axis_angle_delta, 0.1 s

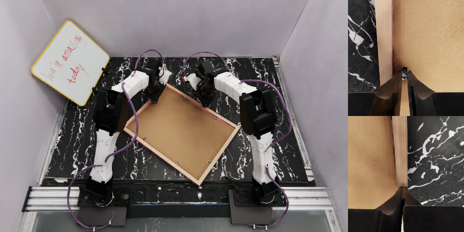R 426 -113 36, 20 24 -95, 79 -61 1, 0. L 457 122 26, 29 -20 -94, -55 -84 1, 8. Camera -189 33 957, 51 0 -86, 0 -100 0

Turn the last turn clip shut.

right position: -0.2 0.0 -0.4; rotation: 0.16 0.98 -0.10 0.9
left position: 0.2 0.6 -0.1; rotation: 0.00 0.03 1.00 15.4; gripper: 0.2
